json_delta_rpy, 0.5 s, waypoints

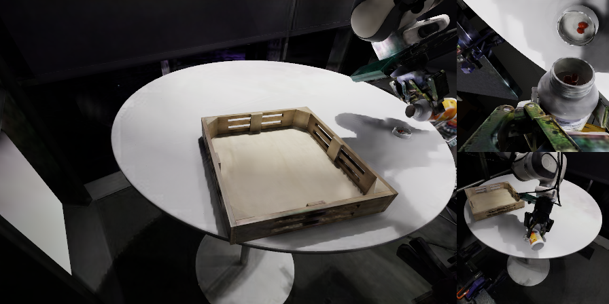R 467 -167 64, -64 -25 -73, 72 -52 -46, 56. Camera 320 521 324, 65 -42 -64, -53 -85 2

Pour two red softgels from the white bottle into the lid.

{"arm": {"position": {"x": -5.7, "y": 45.1, "z": 44.6}, "rotation": {"roll": 15.1, "pitch": -22.4, "yaw": 4.4}, "grip": 0.18}}
